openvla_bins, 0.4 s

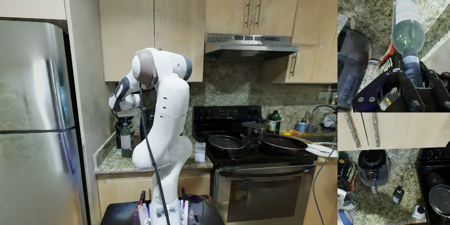R -329 74 1013, -21 76 61, -91 7 -40, 29. Camera 540, 0 -98 -18

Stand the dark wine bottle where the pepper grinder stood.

125 137 129 128 128 128 0
